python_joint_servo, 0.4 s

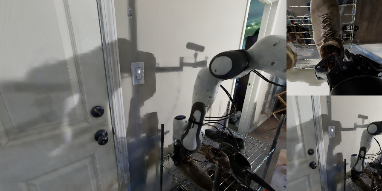R joints -2 61 2 -113 -21 173 28, 520 19 -182, -1 -3 -100, 15 99 -3, 36. Camera 141 554 476, 80 -55 -27, -57 -82 -4
arm.servo_j([-0.043, 1.057, 0.036, -1.964, -0.363, 3.014, 0.492])
arm.gripper.move(0.036)

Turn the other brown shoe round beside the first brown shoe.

arm.servo_j([-0.050, 0.993, 0.046, -2.011, -0.361, 2.992, 0.490])
